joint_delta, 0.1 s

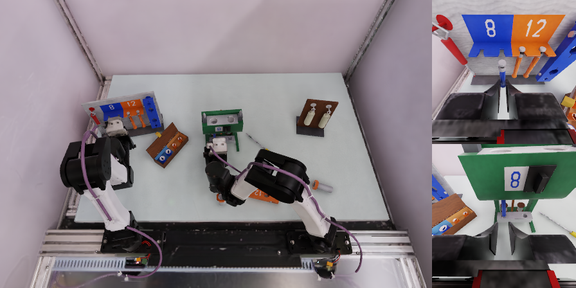R joints 62 127 52 68 58 7, 340 37 67, 99 8 -7, 8 -100 -1, 26. L joints 11 106 20 78 -1 0, 398 388 80, 97 21 -14, 22 -98 0, 10. Camera -179 16 960, 51 2 -86, 1 -100 -1

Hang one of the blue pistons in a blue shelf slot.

R500500500500500500501 L502508514491504501490
